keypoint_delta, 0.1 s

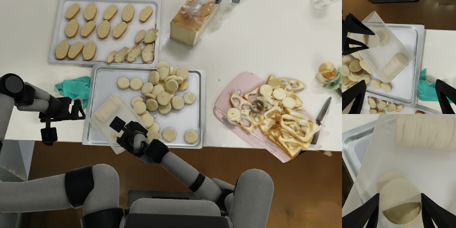R -167 1160 341, -57 71 42, 55 -6 84, 49. L -321 1002 348, 32 95 -1, -95 32 3, 89. Camera 1204, 1 94 34, 100 -1 0

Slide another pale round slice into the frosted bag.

R491502497503495516508501501 L500500500500500500500500500
